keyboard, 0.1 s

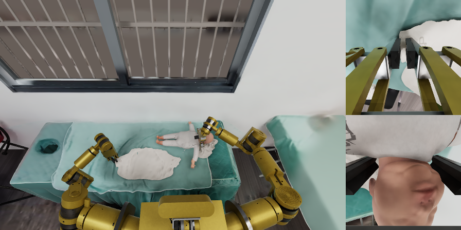R 246 1188 689, 8 92 38, -16 -37 92, 84. L -454 1252 514, -1 100 0, 93 0 36, 8. Camera 1286, 1 78 62, 100 -1 0

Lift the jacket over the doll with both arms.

R> f1 w1 x41 L> a1 x8
